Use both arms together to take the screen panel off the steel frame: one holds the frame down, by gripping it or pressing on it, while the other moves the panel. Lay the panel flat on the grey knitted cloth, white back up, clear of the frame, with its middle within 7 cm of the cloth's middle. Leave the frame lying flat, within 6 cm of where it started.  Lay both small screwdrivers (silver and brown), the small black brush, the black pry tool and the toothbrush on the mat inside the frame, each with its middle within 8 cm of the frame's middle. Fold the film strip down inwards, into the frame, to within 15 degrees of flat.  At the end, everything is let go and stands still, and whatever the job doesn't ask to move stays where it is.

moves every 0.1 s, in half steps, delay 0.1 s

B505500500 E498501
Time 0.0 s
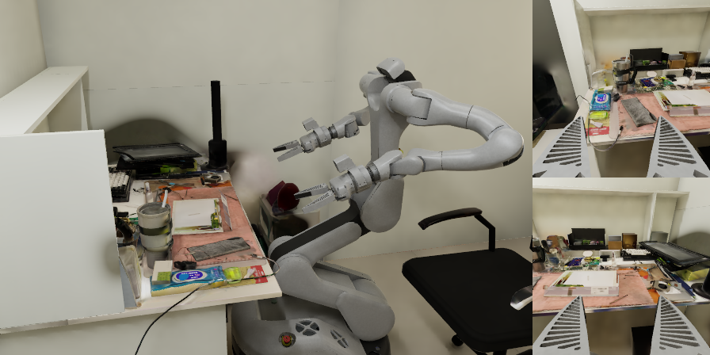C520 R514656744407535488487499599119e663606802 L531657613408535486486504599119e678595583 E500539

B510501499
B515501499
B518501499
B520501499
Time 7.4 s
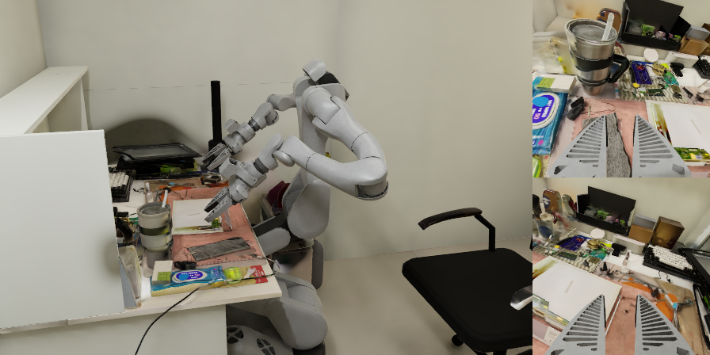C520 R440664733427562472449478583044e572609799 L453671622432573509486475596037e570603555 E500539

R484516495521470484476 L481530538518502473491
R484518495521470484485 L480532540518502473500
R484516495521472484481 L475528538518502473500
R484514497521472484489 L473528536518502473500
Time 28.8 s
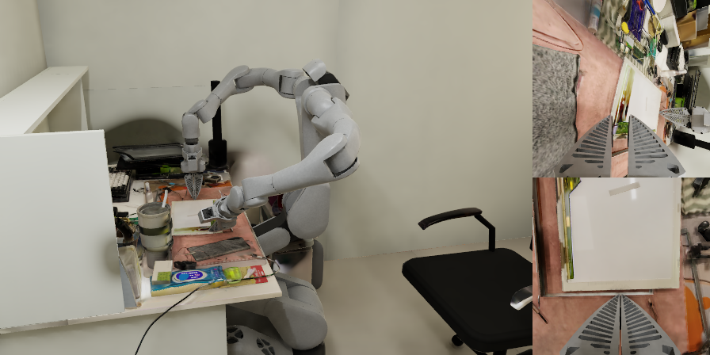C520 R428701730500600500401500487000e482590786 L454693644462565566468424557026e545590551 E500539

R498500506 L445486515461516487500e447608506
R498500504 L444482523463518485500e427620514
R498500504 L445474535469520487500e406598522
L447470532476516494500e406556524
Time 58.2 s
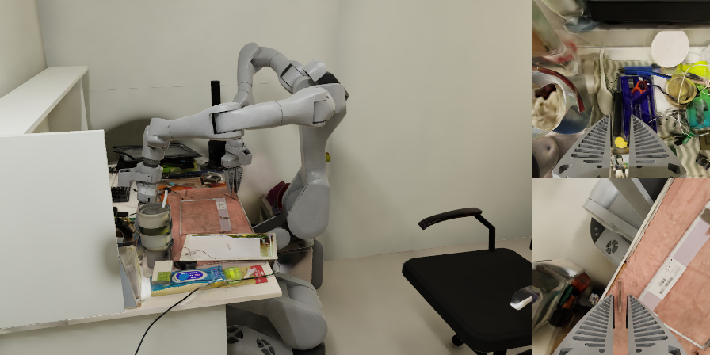C520 R469694733494600506426500433020e495566796 L391692632474597496480499598030e475571594 E500539

Re511514509 L490498503
Re513516509 L494502503
L500506500
L504506500e497492512
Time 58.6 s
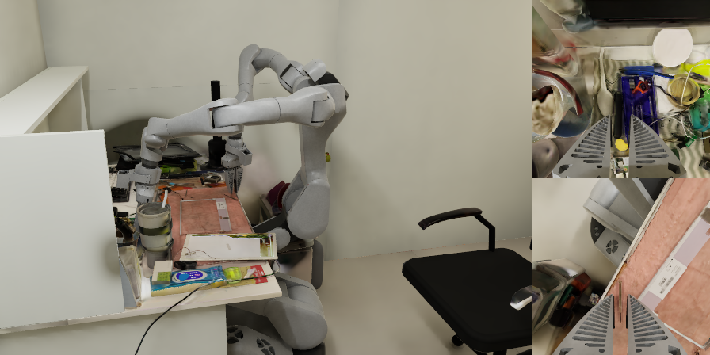C520 R469694733494600506426500433020e496567796 L389691632474596495480499598030e473569597 E500539

L506506501e497492510
L498494504
hold
L504506498
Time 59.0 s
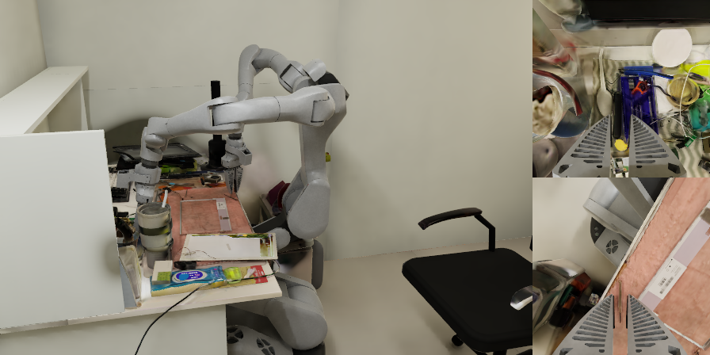C520 R469694733494600506426500433020e496567796 L389691632474596495480499598030e473568598 E500539

L504506498
hold
hold
hold
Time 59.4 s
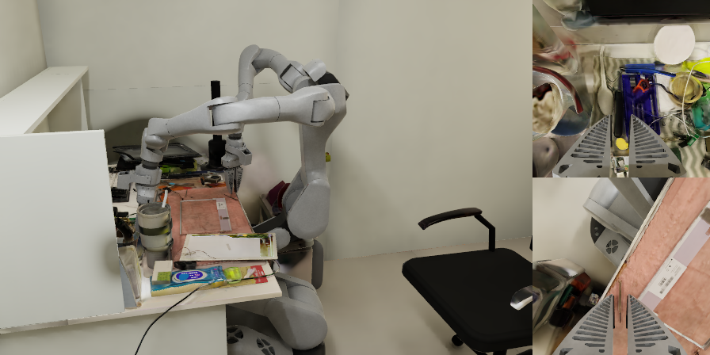C520 R469694733494600506426500433020e496568796 L390692632475597495480500598030e473569598 E500539

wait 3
R500504500
R500508500
R500512500
R496510502e506516504
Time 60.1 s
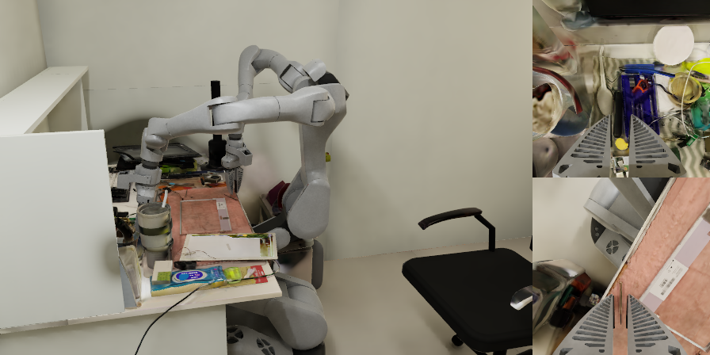C520 R470696733495600506426500433020e496569797 L389692632475597495480500598030e473568598 E500539

R496510502e507518507
R502512500
R502512502
R500510502
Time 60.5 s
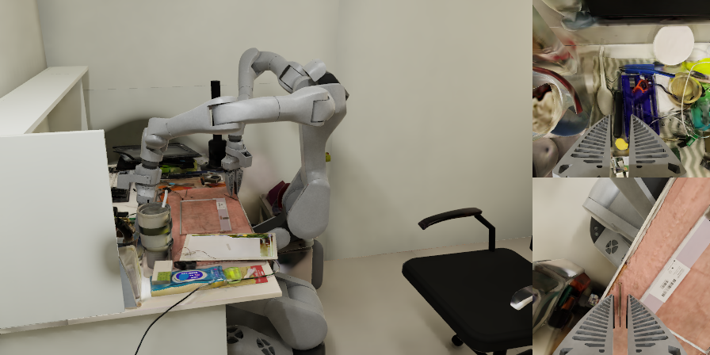C520 R470697733495600506426500433020e496571797 L389692632475597495480500598030e473568598 E500539

R498510502
R496512502e508516505
R496512502500498502500e507518507
R504512502
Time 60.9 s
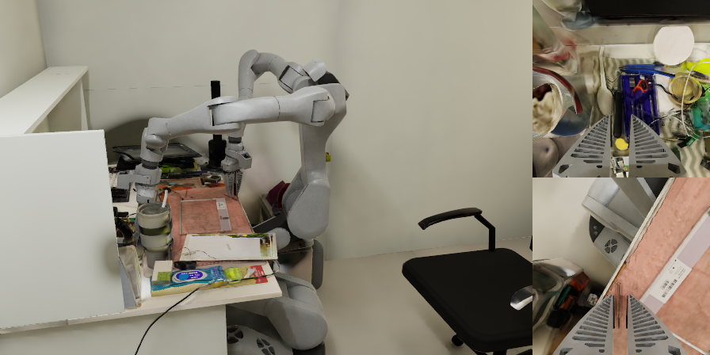C520 R468699733493600506427499432020e496573797 L389692632475597495480500598030e473568598 E500539

R506508503
R504508502
R500506502
R500506502e508516505
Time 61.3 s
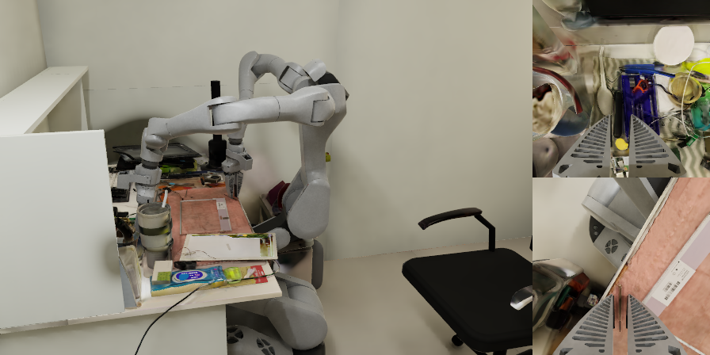C520 R470700733494600506427500432020e497575798 L389692632475597495480500598030e473568598 E500539

R498508502e508518505
R504508500
R502508502
R500506502
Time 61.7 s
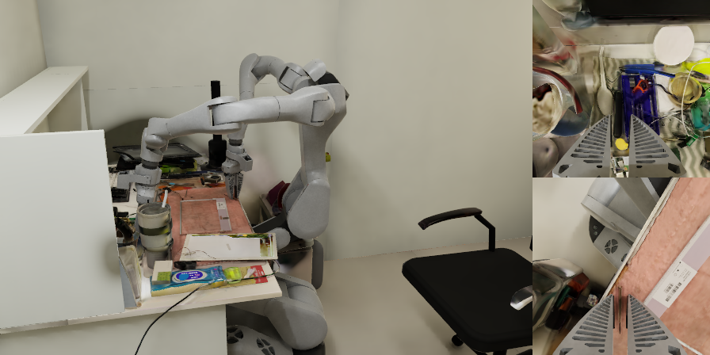C520 R470701733494600506427500432020e498577798 L389692632475597495480500598030e473568598 E500539

R498506502
R496506500
R496506500
R500500500
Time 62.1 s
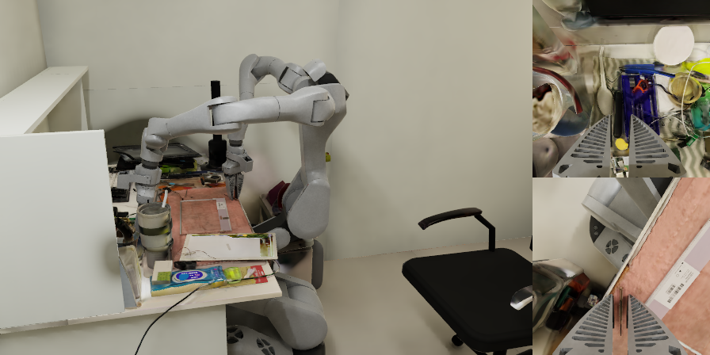C520 R470702733494600506427500432022e497577798 L389692632475597495480500598030e473568598 E500539

hold
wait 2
R500502500
hold
R500502500500500500478
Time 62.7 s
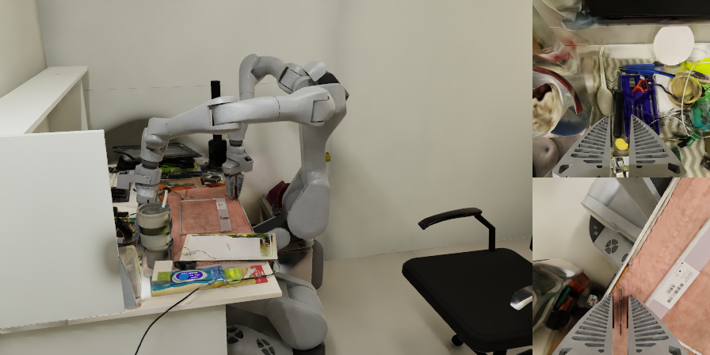C520 R470702733494600506427500432022e497577798 L389692632475597495480500598030e473568598 E500539

R500502500500500500478
R500502500500500498495
hold
hold
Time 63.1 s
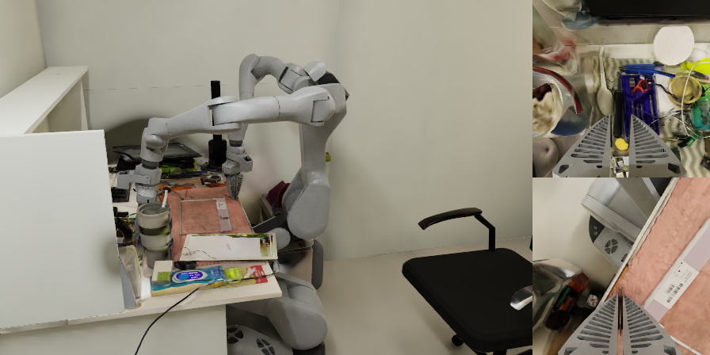C520 R470702733494600506426500432004e497577798 L389692632475597495480500598030e473568598 E500539

hold
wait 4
R498476496500502500497 L497514492498504500500
R497450492500504500497 L493528485498508500500
R477452466500516502497 L497532488498508500500
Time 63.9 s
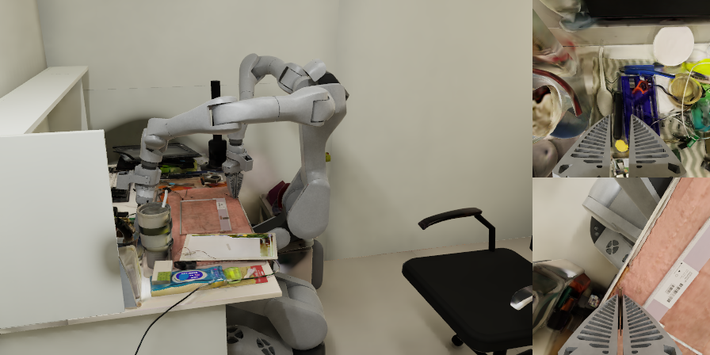C520 R470698732495600506426500433004e495577796 L388694631474596496482500598030e473569599 E500539

R460470446500528502497 L503528494
R487500463502522496497 L502520496
R491510463502522494497 L502516496e495498516
R476506448500528498497 L502514496e495496516
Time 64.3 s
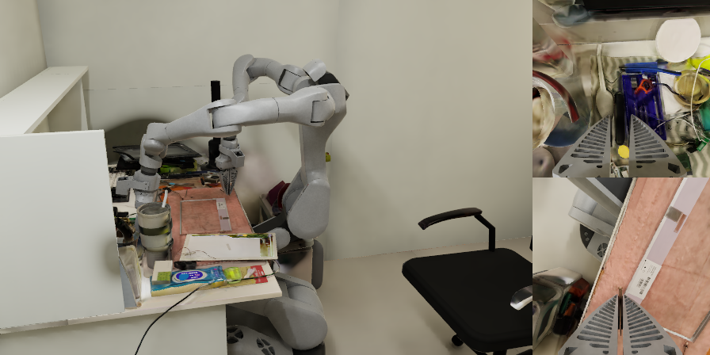C520 R462693722494600507415499447004e486580790 L389699630475597495484500599030e472571600 E500539

R483510458500522498497 L494500503
R489512459502522496497 L496502502
R474504446502528498497 L500508500
R482508456502524498497 L502508500
